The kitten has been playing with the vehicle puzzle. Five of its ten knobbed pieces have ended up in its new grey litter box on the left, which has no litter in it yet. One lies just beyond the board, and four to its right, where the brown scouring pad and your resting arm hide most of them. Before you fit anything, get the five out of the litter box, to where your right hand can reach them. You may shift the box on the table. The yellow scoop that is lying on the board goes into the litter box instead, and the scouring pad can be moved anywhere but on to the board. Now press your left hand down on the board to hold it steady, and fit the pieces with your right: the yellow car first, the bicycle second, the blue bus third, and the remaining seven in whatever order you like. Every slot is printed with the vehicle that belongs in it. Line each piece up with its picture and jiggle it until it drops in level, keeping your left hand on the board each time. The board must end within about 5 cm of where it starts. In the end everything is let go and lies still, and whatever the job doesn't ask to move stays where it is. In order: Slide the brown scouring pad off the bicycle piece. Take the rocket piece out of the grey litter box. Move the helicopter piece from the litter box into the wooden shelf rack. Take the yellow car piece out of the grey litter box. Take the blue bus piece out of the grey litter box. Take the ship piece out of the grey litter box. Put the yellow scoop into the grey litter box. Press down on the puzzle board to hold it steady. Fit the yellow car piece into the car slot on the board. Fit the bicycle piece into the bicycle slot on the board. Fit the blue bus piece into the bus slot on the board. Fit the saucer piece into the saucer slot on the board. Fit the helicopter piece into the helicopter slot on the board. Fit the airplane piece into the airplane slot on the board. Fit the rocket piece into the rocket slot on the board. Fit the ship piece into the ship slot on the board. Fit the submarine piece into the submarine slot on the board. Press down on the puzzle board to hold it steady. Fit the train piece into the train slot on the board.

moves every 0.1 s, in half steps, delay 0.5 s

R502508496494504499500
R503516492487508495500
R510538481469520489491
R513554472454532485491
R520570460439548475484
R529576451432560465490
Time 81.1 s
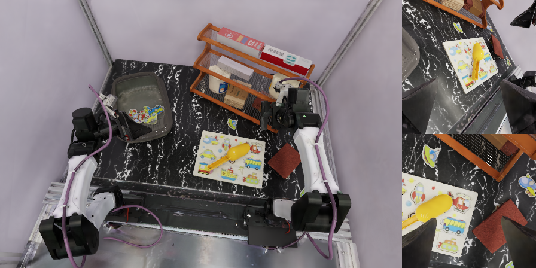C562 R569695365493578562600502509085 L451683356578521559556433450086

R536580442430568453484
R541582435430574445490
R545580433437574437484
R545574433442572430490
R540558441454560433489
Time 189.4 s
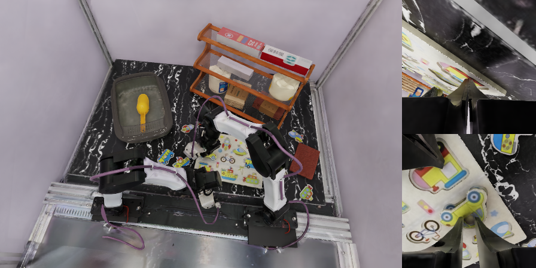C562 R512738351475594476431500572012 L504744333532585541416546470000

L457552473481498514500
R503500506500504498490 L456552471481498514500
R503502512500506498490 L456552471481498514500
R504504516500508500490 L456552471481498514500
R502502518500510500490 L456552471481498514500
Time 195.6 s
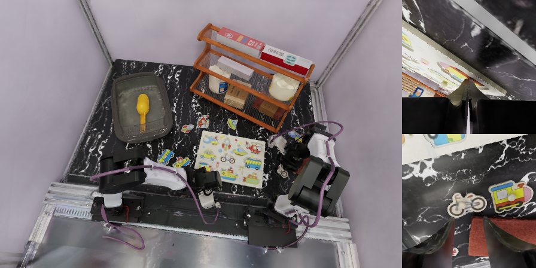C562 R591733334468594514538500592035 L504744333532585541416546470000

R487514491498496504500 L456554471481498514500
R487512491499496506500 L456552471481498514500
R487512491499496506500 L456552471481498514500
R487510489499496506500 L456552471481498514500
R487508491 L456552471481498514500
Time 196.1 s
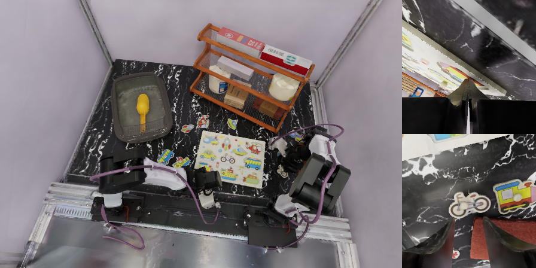C562 R592735333467594512538501593035 L504744333532585541416546470000

R491506493 L456552471481498514500
R496502496 L456552471481498514500
L456554471481498514500
L456554471481498514500
L456552471481498514500
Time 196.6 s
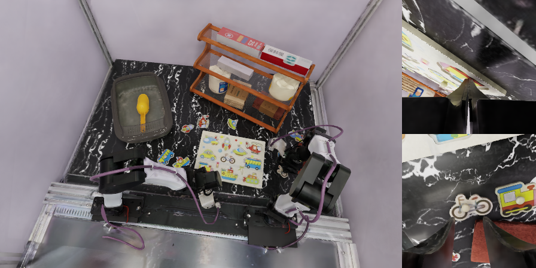C562 R591736333466593512537502593035 L504744333532585541416546470000

L456552471481498514500
R498506498 L456552471481498514500
R496510500498500498500 L456554471481498514500
R496516500 L456554471481498514500
R498518502 L456554471481498514500
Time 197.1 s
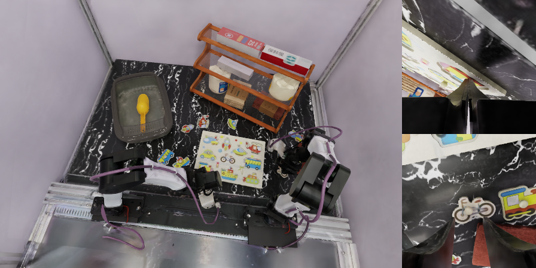C562 R590737332464593511536502593035 L504744333532585541416546470000

R500520502 L456552471481498514500
R500520502 L456552471481498514500
R502518504 L456554471481498514500
R502516504 L456554471481498514500
R503512506 L456552471481498514500
R502510504 L456552471481498514500
R502508504 L456552471481498514500
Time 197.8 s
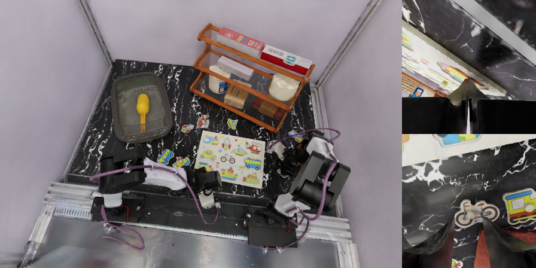C562 R590740331464593511536503593035 L504744333532585541416546470000

R500504502 L456554471481498514500
L456552471481498514500
L456554471481498514500
L456552471481498514500
L456552471481498514500
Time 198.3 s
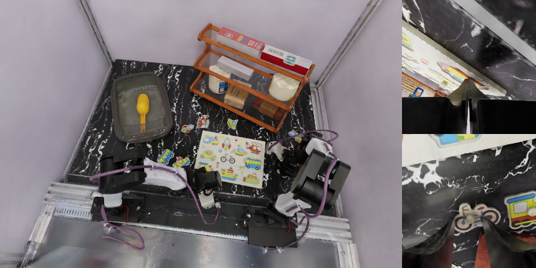C562 R590742332464593511536503593035 L504744333532585541416546470000

L456552471481498514500
L456554471481498514500
L456554471481498514500
L456552471481498514500
L456554471481498514500
L456552471481498514500
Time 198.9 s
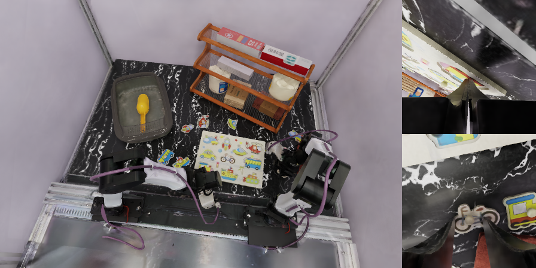C562 R590742332464593511536502593035 L504744333532585541416546470000

L456554471481498514500
R502502500 L456554471481498514500
R502504500 L456552471481498514500
R502502500500500498466 L456552471481498514500
R500502500500500500465 L456554471481498514500
R500500498500500500478 L456552471481498514500
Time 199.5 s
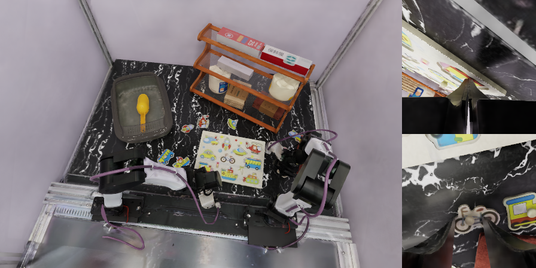C562 R590743332464593511536503593035 L504744333532585541416546470000

R500500500500500500490 L456552471481498514500
R500500498500500500490 L457554473481498514500
R500500500500500500490 L457552473481498514500
R500486500 L456552471481498514500
R500474500 L456552471481498514500
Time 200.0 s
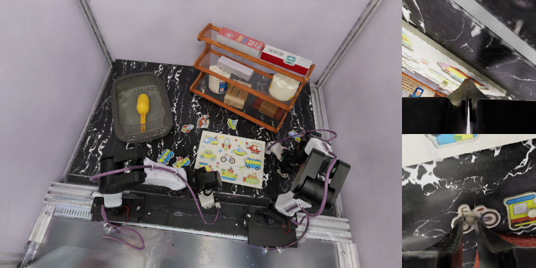C562 R590743332465593511536503593011 L504744333532585541416546470000

R492444503498506498490 L456552471481498514500
R487416506498512498490 L456554471481498514500
R462404522497534490490 L456552471481498514500
R441408529492558487490 L456554471481498514500
R405440531489590487490 L456552471481498514500
R390464538486618485490 L456552471481498514500
R385480551494640485490 L456552471481498514500
R380486564502656484490 L456554471481498514500
R370488577512666485490 L456554471481498514500
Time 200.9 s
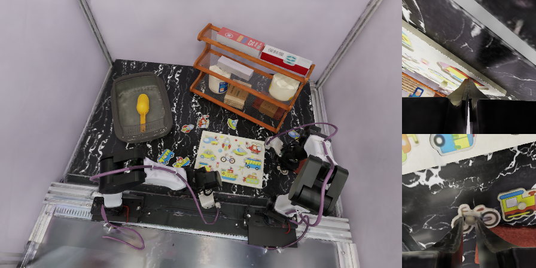C562 R586734334468594512541503591011 L504744333532585541416546470000

R357488586523676487490 L456552471481498514500
R352490597533678490490 L456554471481498514500
R346492604544678493490 L456554471481498514500
R366506597548658497490 L456554471481498514500
R385518589548638499490 L456552471481498514500
